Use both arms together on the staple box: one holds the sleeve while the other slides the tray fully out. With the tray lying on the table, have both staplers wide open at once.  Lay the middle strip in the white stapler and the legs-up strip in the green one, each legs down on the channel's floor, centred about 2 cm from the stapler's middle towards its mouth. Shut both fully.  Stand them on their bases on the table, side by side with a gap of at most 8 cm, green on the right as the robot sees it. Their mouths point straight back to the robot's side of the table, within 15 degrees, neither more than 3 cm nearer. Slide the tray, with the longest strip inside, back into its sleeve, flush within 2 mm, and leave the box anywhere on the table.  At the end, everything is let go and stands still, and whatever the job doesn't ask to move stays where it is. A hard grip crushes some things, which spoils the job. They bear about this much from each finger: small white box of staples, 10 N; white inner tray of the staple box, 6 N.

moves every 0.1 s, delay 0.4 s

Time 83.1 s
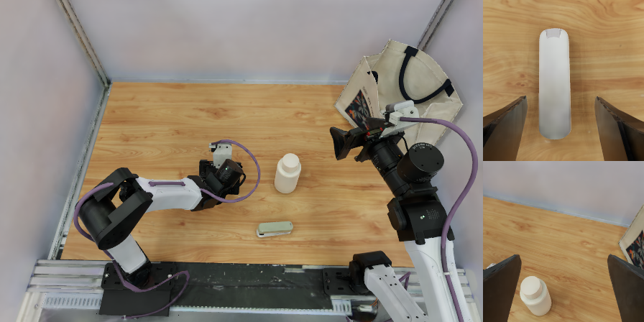C560 R561649359466500594594504534092 L482734367501561579600504496069

L501493508506498500500
L502495506505498500500
L501498504503499500500
hold
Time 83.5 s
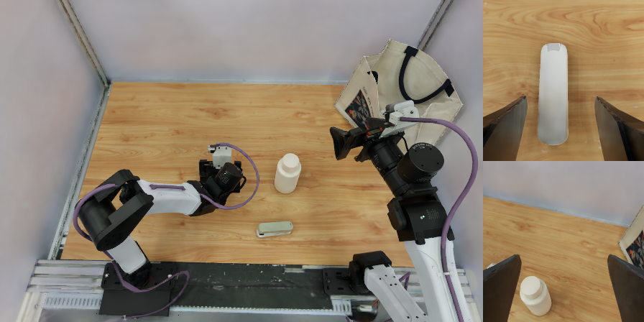C560 R561649359466500594594504534092 L482732369500556583600502498069

L500504500
L499505499
L499506498
L499505498
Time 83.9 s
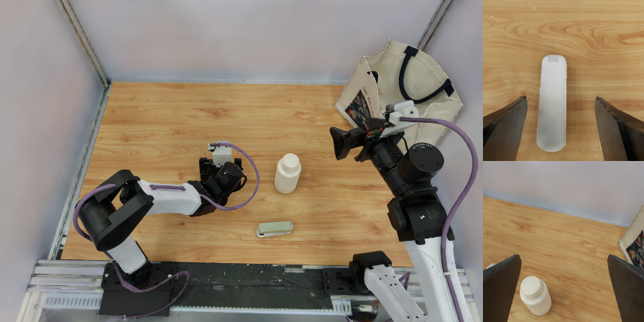C560 R561649359466500594594504534092 L483729371500551586600501500069

L499504498
L500502499
L499502499
L500502499
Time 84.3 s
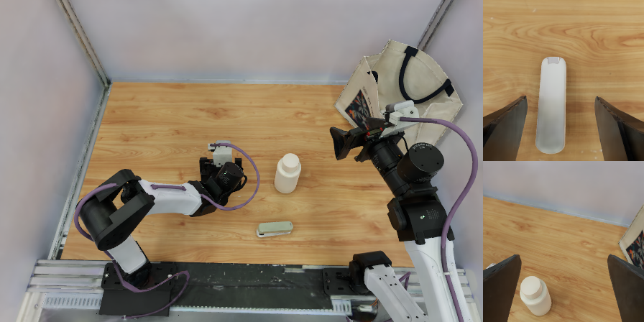C560 R561649359466500594594504534092 L483729371499551586600501500069

L500502499
L500502499
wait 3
L498501495
L497502493
L495502490499502500500
L495500489
L496497490
L498493491502502497500
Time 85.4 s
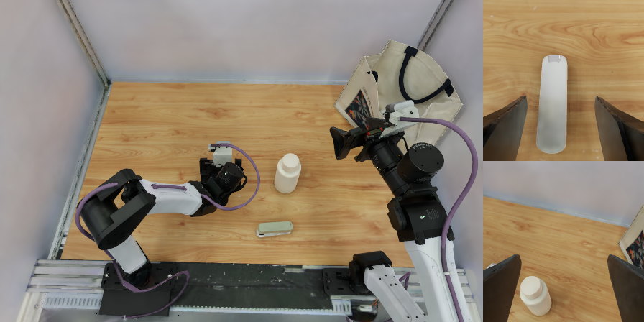C560 R561649359466500594594504534092 L483730370499552586600502500069

L499492493502502497500
L500493496502501497500
L503491500502501496500
L504491500502501496500
